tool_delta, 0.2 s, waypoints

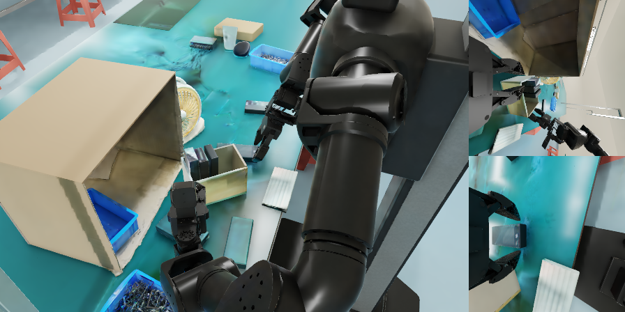R 73 856 916, -37 93 4, -10 0 -99, 82. L -118 699 623, -12 24 96, 99 0 12, 30. Camera 872, 0 69 73, 100 0 0

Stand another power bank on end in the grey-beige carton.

R502501504500500500501 L500500500500500500499
